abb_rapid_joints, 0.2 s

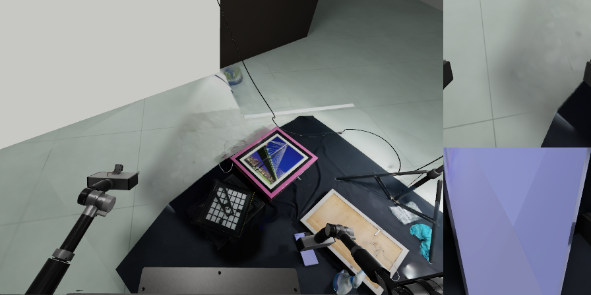R joints 116 -77 -107 -17 28 43 -21, 411 -437 13, 0 0 -100, 17 -99 0, 82. L joints -81 -89 103 -100 14 47 -16, 634 409 364, 72 1 -70, -2 -100 -3, 82. Torso joints 227. Base. Camera 147 0 1163, 62 0 -78, 0 -100 1
T_ROB_R: MoveAbsJ [116.0,-77.1,-107.0,-16.9,28.0,43.0,-20.9], vmax, fine, tool0;
T_ROB_R: g_MoveTo 81.8;
T_ROB_L: MoveAbsJ [-81.1,-88.9,102.9,-99.9,14.3,46.8,-16.2], vmax, fine, tool0;
T_ROB_L: g_MoveTo 82.0;
Set_torso [226.9];
Set_base [0.0,0.0,0.0];

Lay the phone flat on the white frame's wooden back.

T_ROB_R: MoveAbsJ [116.0,-77.1,-107.0,-16.8,28.1,42.9,-20.7], vmax, fine, tool0;
T_ROB_R: g_MoveTo 57.0;
Set_base [-0.1,0.0,0.0];
